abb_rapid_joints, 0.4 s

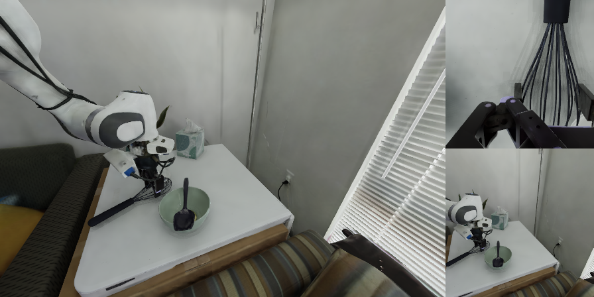R joints 14 56 -3 -90 5 145 17, 666 141 24, -1 1 -100, 15 99 1, 61. Camera 403 -303 439, 77 46 -45, 53 -84 5
MoveAbsJ [14.5,55.8,-2.8,-89.6,4.9,145.0,16.7], vmax, fine, tool0;
g_MoveTo 60.8;

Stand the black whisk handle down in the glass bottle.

MoveAbsJ [13.4,40.8,-3.5,-98.0,4.2,138.2,15.2], vmax, fine, tool0;
g_MoveTo 20.5;
